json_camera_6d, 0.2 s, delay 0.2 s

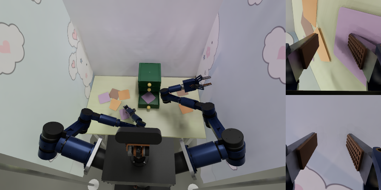R 469 -101 1159, 95 -22 -20, 29 83 47, 46. L -146 122 1393, -42 -21 88, 36 86 37, 45. Camera 1282, -1 -52 -85
{"right": {"position": [0.469, -0.101, 1.159], "rotation": [-0.061, 0.507, -0.860, 0.292, 0.833, 0.470], "gripper": 0.046}, "left": {"position": [-0.146, 0.122, 1.393], "rotation": [0.835, -0.472, 0.281, 0.359, 0.856, 0.373], "gripper": 0.045}}

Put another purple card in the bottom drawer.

{"right": {"position": [0.469, -0.101, 1.159], "rotation": [-0.061, 0.507, -0.860, 0.292, 0.833, 0.470], "gripper": 0.045}, "left": {"position": [-0.160, 0.139, 1.383], "rotation": [0.780, -0.539, 0.319, 0.407, 0.824, 0.395], "gripper": 0.045}}
